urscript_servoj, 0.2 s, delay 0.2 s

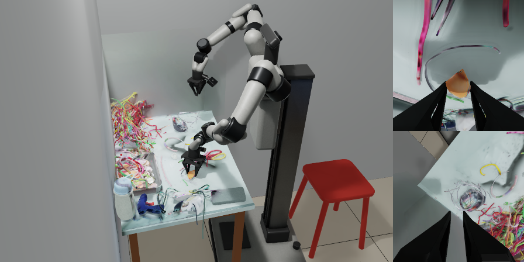R joints -66 99 -79 -124 -29 -30 -55, 266 -314 215, 0 0 -100, 61 79 0, 21. L joints -48 34 -94 -106 -36 51 -61, 332 91 14, 10 18 -98, -87 49 0, 39. Camera 453 1585 1280, -8 -82 -56, -100 9 0
servoj([-1.1452, 1.7306, -1.3712, -2.1604, -0.5128, -0.5319, -0.9672]) # right
rq_move(197) # right
servoj([-0.8388, 0.5850, -1.6350, -1.8552, -0.6322, 0.8911, -1.0579]) # left
rq_move(145) # left

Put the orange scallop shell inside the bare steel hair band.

rq_move(194) # right
servoj([-0.8397, 0.5799, -1.6356, -1.8552, -0.6323, 0.8951, -1.0612]) # left
rq_move(102) # left
